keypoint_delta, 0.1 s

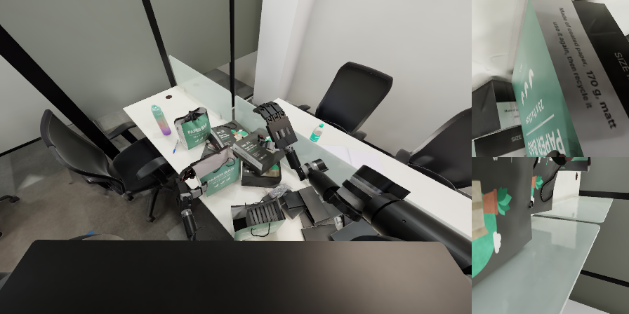R 142 620 643, -96 6 29, 26 -28 92, 102, tips -35 86 166, 27 195 216, 24 223 192, 24 241 160. L -184 774 406, 42 -55 72, 32 -65 -68, 91, tips -40 -90 162, 17 -197 198, 6 -219 172, 4 -234 140. Base. Camera 948, 0 81 59, 100 0 0

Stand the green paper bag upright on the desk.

R500500500500500500501500500t499500500i500500500m500500500r500500500 L500503500498502503501496497t500500501i500500500m500500500r500500500 B500500500
